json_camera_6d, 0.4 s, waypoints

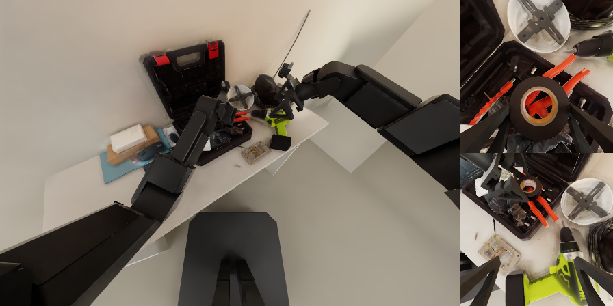R 168 -176 481, -62 18 76, 33 -82 46, 98. L -20 -166 564, 25 -14 96, 92 33 -19, 71. Base. Camera 502, 0 -50 -87
{"right": {"position": [0.168, -0.176, 0.481], "rotation": [-0.706, -0.544, -0.453, 0.335, -0.820, 0.464], "gripper": 0.098}, "left": {"position": [-0.020, -0.166, 0.564], "rotation": [0.292, -0.933, -0.210, 0.923, 0.333, -0.192], "gripper": 0.071}, "base": [0.000, 0.000, 0.000]}

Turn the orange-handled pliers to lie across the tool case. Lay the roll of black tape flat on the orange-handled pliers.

{"right": {"position": [0.168, -0.176, 0.481], "rotation": [-0.710, -0.541, -0.451, 0.335, -0.823, 0.459], "gripper": 0.100}, "left": {"position": [-0.020, -0.168, 0.566], "rotation": [0.292, -0.931, -0.217, 0.924, 0.334, -0.189], "gripper": 0.030}, "base": [0.000, 0.000, 0.000]}
